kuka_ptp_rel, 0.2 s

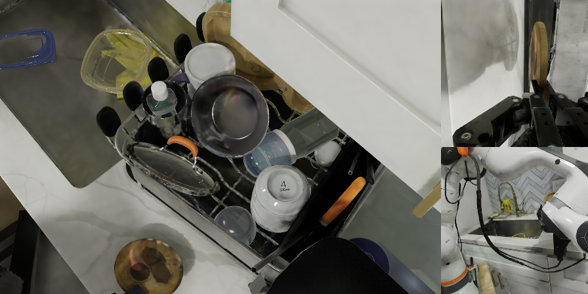R joints 14 21 -54 -125 92 100 -46, 581 -181 76, 67 60 -43, 32 29 90, 8. Camera 692 -313 780, 3 46 -89, 100 -7 0

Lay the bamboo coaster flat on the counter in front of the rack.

PTP_REL {A1 -0.86, A2 2.10, A3 0.77, A4 0.20, A5 1.42, A6 -0.91, A7 -1.26}
GRIP(0.0)
